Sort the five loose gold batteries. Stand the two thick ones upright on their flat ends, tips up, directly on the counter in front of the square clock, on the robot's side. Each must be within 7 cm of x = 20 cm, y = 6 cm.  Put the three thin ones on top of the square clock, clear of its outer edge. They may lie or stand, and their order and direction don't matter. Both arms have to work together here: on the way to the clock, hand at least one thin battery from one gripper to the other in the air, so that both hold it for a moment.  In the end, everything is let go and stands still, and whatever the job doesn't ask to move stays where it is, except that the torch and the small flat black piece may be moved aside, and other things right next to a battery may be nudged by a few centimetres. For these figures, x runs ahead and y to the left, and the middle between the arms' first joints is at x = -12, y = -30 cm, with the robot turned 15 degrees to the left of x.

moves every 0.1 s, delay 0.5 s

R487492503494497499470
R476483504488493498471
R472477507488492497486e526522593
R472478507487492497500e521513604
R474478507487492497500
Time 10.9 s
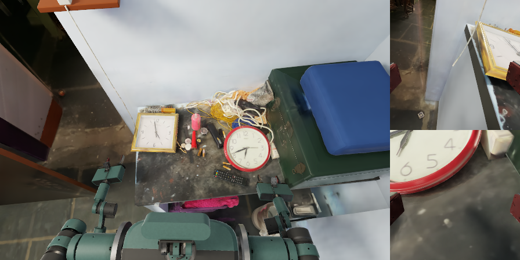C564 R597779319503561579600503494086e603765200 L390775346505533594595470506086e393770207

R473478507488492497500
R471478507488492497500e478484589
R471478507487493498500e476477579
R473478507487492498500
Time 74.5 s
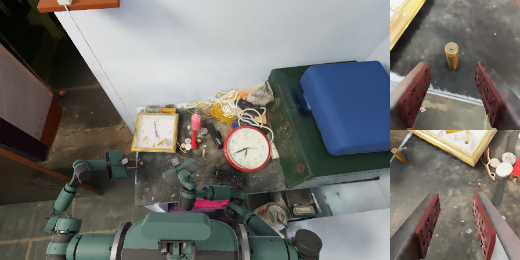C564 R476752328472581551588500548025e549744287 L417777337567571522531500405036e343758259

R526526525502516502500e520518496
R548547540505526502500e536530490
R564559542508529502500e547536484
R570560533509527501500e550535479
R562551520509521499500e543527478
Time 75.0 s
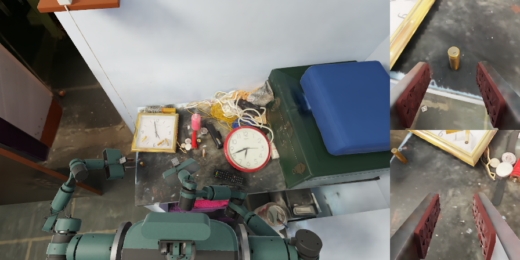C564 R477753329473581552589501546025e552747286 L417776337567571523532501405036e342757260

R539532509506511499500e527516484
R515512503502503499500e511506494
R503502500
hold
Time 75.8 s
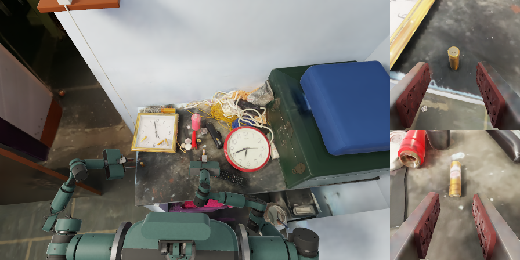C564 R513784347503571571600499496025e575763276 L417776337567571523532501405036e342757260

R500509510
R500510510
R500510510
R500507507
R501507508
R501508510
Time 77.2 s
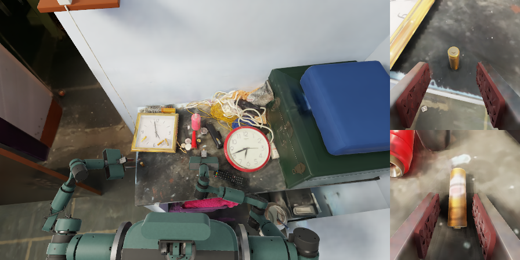C564 R513793357503570571600499496025e576762278 L417776337567571523532501405036e342757260

R500500500500500500488
R500486495
R500473489
R499460486
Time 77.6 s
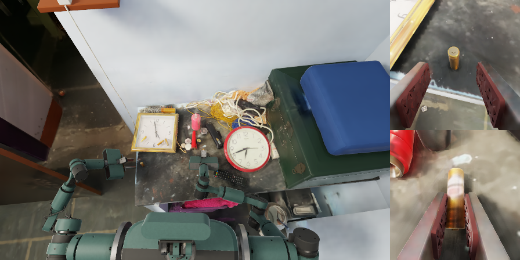C564 R513793357503570571600500496012e576762278 L417776337567571523532501405036e342757260

R499451485
R499471492500515516490
R499493498501531531490
R500501499500534534490
R499500499500533534490
R499501499501533533490
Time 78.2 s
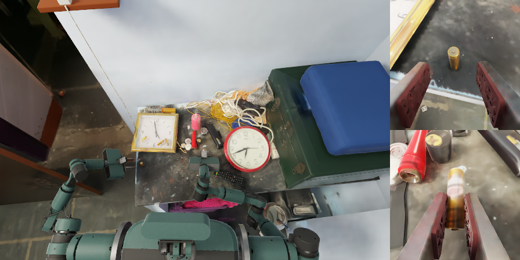C564 R513777351503570571600499496012e573762278 L417776337567571523532501405036e342757260

R499501499501533533490
R499501499500533534490
R499500499500533534490
R500500499500533533490
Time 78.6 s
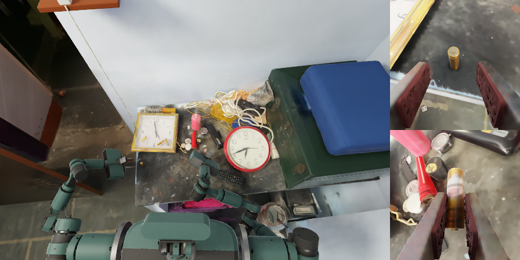C564 R513775351503571571573546450012e565764270 L417776337567571523532501405036e342757260

R500500499500533533490
R499500500500518518490
R499501500500503503490
hold
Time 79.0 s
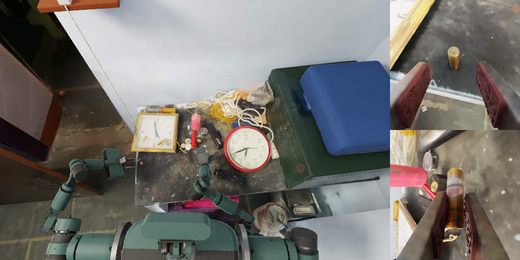C564 R513775351503570571507571430012e557765260 L417776337567571523532501405036e342757260

hold
hold
R495500500500500501490e499500501
R482500501500499504490e498498503
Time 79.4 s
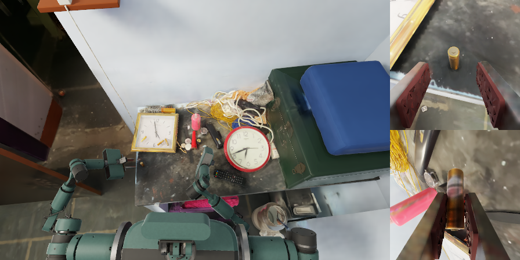C564 R513775351503571571466567434012e551765254 L417776337567571523532501405036e342757260

R465500502501498509490e496496507
R450500501500497513490e494494509
R440502498498496515490e492492512
R433503494497497517490e491490514
R430504490495498518490e490488515
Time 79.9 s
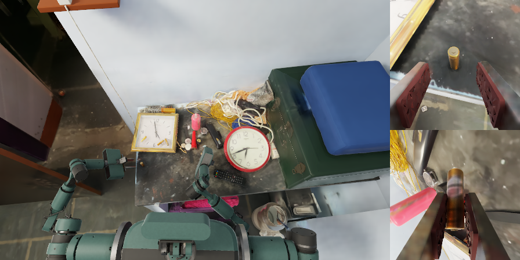C564 R510776351501571571465566434012e551764255 L417776337567571523532501405036e342757260

R431506486493499519490e489487515
R435508484491500518490e489487514
R442509483489501517490e489486514
R449509483489502516490e491487512
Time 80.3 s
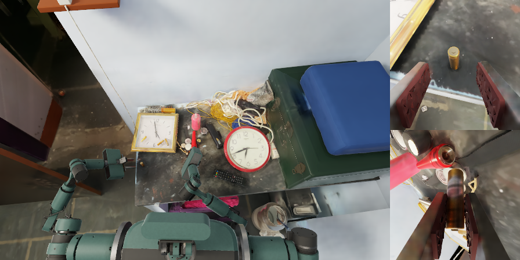C564 R484777350482570569453555431012e548761260 L417776337567571523532501405036e342757260

R458510484489503514490e491488511
R467509487489504512490e492489509
R475507490491504509490e493490507
R482505493493503506490e494492506
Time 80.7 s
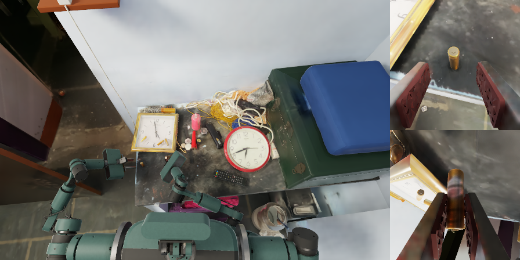C564 R456781344461570560439529426012e543755266 L417776337567571523532501405036e342757260

R490503496496502504490e497495503
R497500499e499499501
hold
hold
